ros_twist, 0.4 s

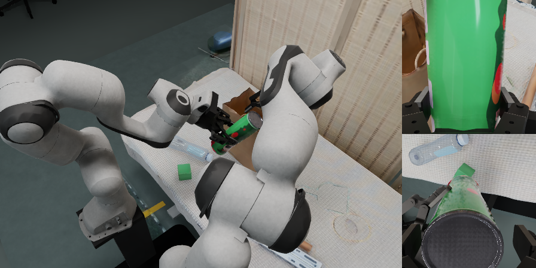R 486 52 379, -42 38 -82, -5 -92 -40, 85. L 439 97 310, 59 -57 -57, -69 -72 0, 59. Camera -82 -411 1170, 38 51 -77, 80 -60 0

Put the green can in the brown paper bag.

right_twist: {linear: {x: 0.000, y: 0.000, z: 0.001}, angular: {x: 0.00, y: -0.01, z: 0.00}}
right_gripper: {position: 0.041}
left_twist: {linear: {x: -0.003, y: 0.000, z: 0.001}, angular: {x: 0.00, y: 0.00, z: 0.00}}
left_gripper: {position: 0.019}
